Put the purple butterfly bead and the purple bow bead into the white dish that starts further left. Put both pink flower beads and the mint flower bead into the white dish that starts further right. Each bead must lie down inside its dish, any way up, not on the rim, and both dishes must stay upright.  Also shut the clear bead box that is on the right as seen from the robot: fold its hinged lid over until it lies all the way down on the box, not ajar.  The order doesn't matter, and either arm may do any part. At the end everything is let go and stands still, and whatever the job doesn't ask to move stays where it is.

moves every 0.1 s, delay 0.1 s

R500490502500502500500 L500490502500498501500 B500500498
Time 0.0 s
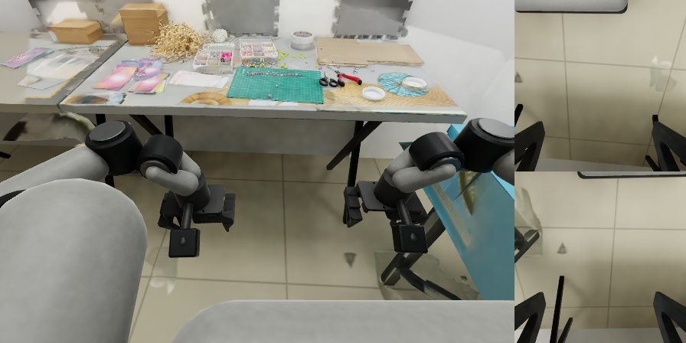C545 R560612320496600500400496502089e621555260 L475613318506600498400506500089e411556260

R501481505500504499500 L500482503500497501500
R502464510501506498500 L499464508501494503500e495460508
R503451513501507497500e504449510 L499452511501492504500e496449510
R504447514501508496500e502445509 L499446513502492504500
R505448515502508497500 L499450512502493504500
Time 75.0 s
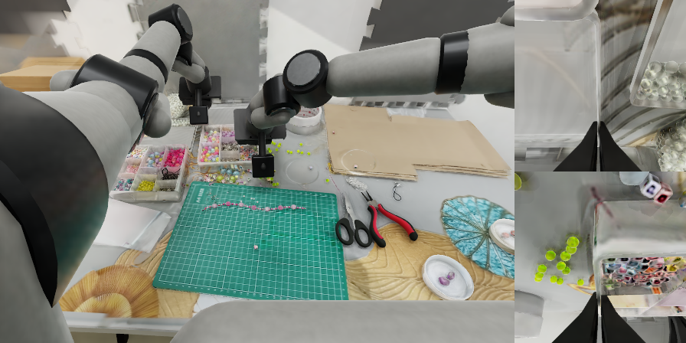C545 R501592370495585553400500492002e577516303 L465597407497594535400500492001e462534312

R501502499 L501502498
R501502499 L501501499
R501502499
R501502499
R501502499
R501502500
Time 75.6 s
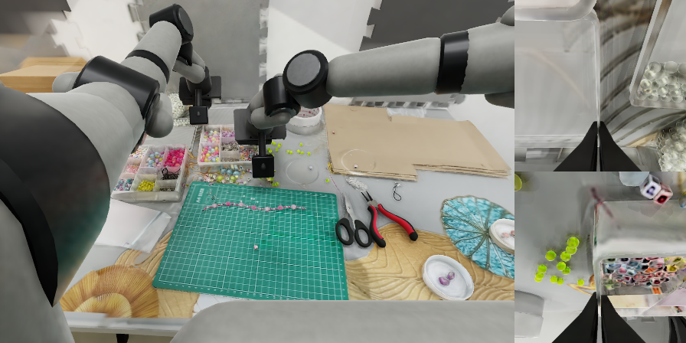C545 R501592370495585553400500492002e577516303 L465597407497594535400499493001e463535313

R501502500
R500502499
R500502499
R500502499
R500502499
R500502499 L501495500506500500509
R500502499 L501490500511500501500
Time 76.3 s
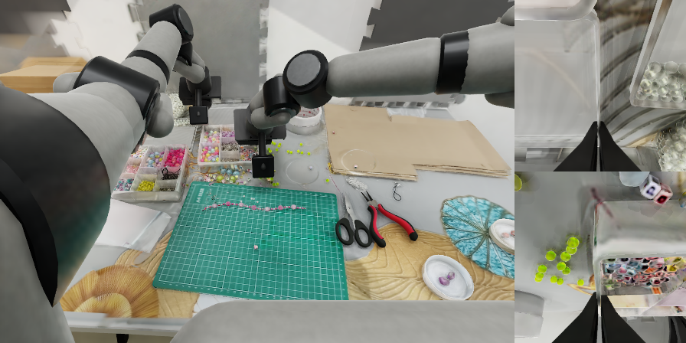C545 R501592370496585553400500492002e577516303 L465597407497593536400499493001e460535311

R500502499 L496488497515498501500e431514470
R499502499 L495486494517498501500e437510468
R499502499 L492485494516498500500
R499502499 L494486496515499501500
R498502499 L495484495513499502500
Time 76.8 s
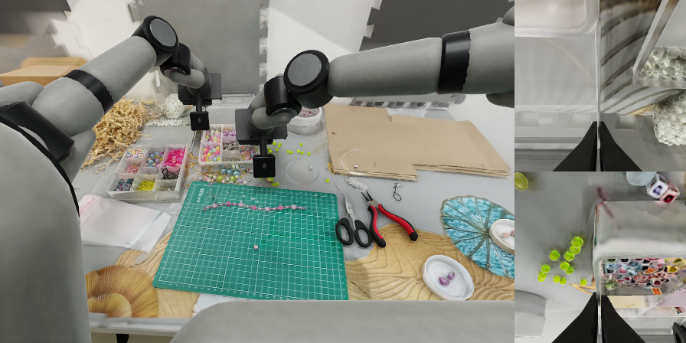C545 R502592370496585553400500492002e577516303 L466590406497581558400500493002e437541300

R498502499 L495482494512499502500
R498502499 L497478490513499501500
R498502499 L496476486515498501500
R499502499 L496476481513498501500
R499502499 L496478479510498502500
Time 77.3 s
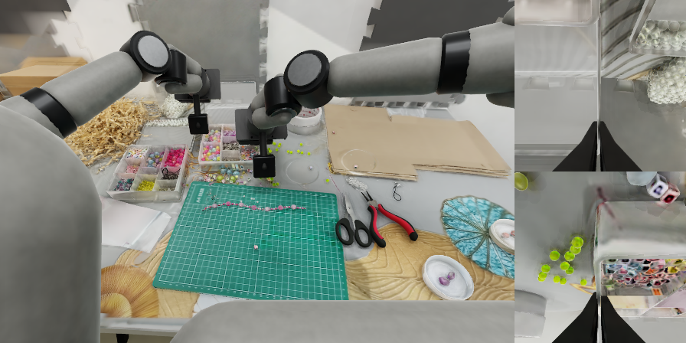C545 R502592370496585553400500492002e577516303 L467580401496566575400500494002e425541289

R498502499 L496481477508498501500
R498502499 L496484475506498501500
R499502499 L496487473505498501500
R498502499 L496490472506498501500
R498502499 L496494471506498500500
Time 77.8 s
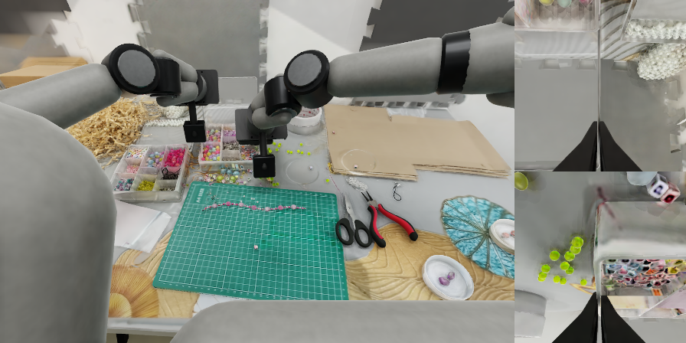C545 R502592370496585553400500492002e577516303 L467573389495557582400500495002e417536278

R499502499 L496498471506498501500
R498502499 L496502472505498501500
R498502499 L497505472504498501500
R498502499 L496506477503498501500
R499501499 L496506482
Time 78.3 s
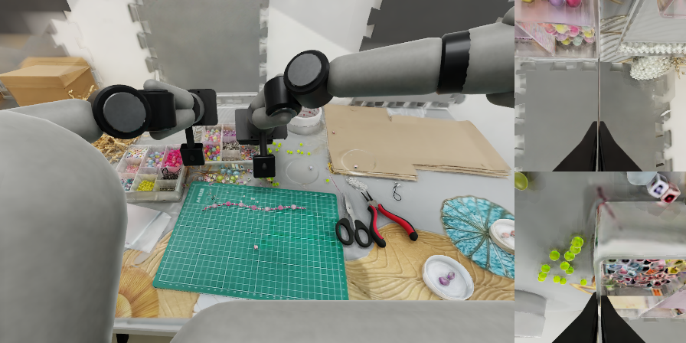C545 R502592370496585553400500492002e577516303 L468575375495551586400500495002e412530267

R499502499 L496502492
R499501499 L496498497
R499501499 L496497500
R499501499 L496496500
R499501499 L496497500
R499501499 L496496500
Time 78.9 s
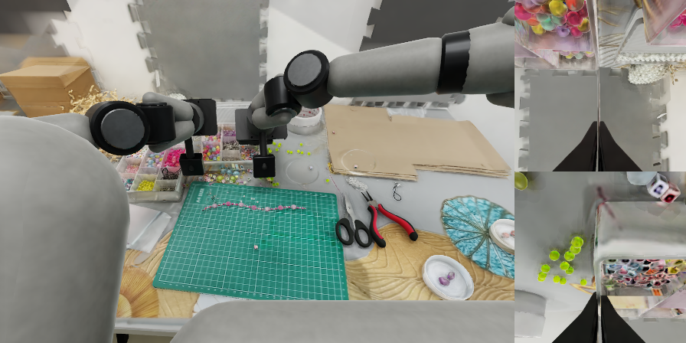C545 R502592370496585553400500492002e577516303 L468576372495550586400500495002e411529265

L496496501
L497496501
L497497501
L498498501
L498498501
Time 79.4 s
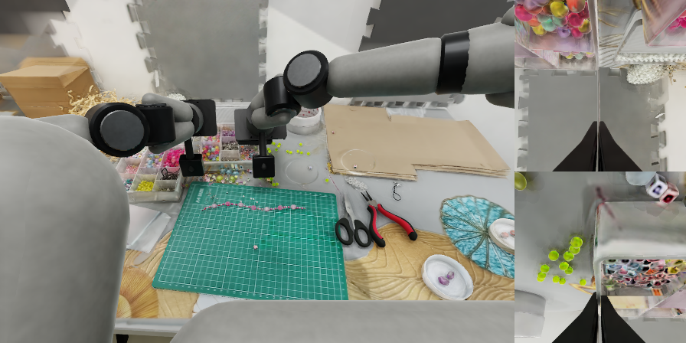C545 R501592370496585553400500492002e577516303 L468576371494550586400500494002e411528265

L498499501
hold
R501501500500501500519 L499500501500499500522
R500501500500501500519 L499500500500500500522
R500500500500500500514 L502500500500501499513
R499497500 L503500500
R499497500 L504500500
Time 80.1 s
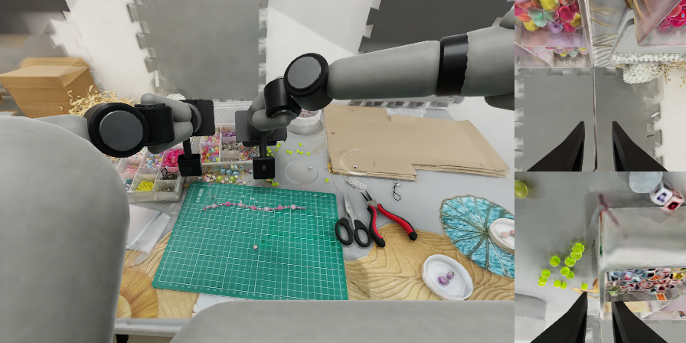C545 R502593370496585553400500493019e577517303 L466576372492550586400499492022e411528264

R499497501 L503500500
R499497501 L502500500
R499490497
R499484493
R503480492500500500521
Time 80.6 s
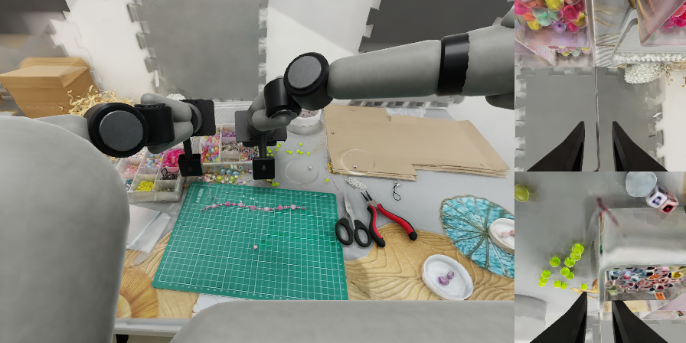C545 R502593370496585552400499493019e577516303 L467576372493550586400499493022e411528264

R509480494501500500521
R519483497501501500511 L501502496498500500500e503490500
R526486498 L501504492496500500500e503486498
R538487498 L499502493496500500500
R546485497 L498499494497500500500
